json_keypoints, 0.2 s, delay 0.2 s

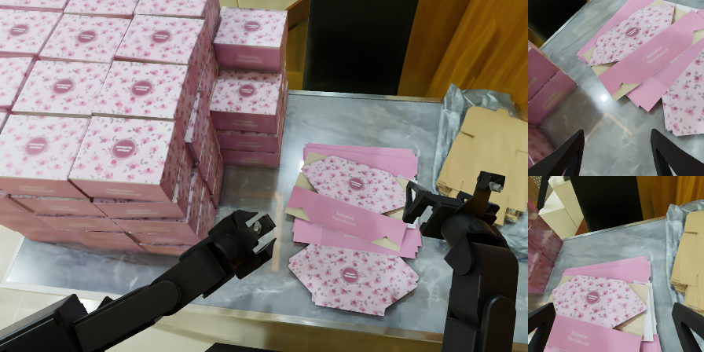R 455 -234 211, 87 17 -46, 4 -96 -28, 99. L 368 76 159, 68 -43 -60, -68 -67 -30, 57. Camera 132 -3 834, 46 12 -88, 14 -99 -6
{"right": {"points": [350.5, -254.8, 266.3, 452.6, -177.1, 228.0, 457.8, -291.3, 195.0]}, "left": {"points": [286.5, 126.7, 230.5, 341.6, 50.0, 147.2, 393.9, 101.2, 170.0]}}

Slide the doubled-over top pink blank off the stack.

{"right": {"points": [370.0, -279.0, 245.6, 462.2, -186.9, 214.8, 469.2, -290.3, 156.3]}, "left": {"points": [304.8, 107.9, 205.7, 380.8, 52.4, 130.6, 393.5, 67.2, 135.1]}}
